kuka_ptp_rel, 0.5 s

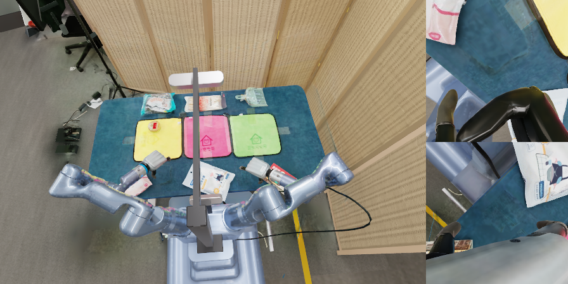R joints 26 -56 -11 -107 -111 61 -22, 232 -233 100, -5 18 -98, 69 72 10, 104, tips 4 67 145, 4 161 145, -14 84 91, -31 83 84, -45 82 69. L joints -35 -53 5 -115 83 49 28, 298 237 115, -17 -20 -97, 80 -60 -2, 102, tips 12 64 141, 20 157 143, 32 81 98, 42 80 77, 56 83 63. Camera -144 -27 1236, 46 -2 -89, -7 -100 -2

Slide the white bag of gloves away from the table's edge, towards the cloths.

R: PTP_REL {A1 10.94, A2 0.20, A3 0.53, A4 -8.97, A5 -0.11, A6 -15.15, A7 -9.22}
L: PTP_REL {A1 -15.40, A2 -0.12, A3 0.48, A4 -6.64, A5 -15.42, A6 -12.31, A7 17.98}
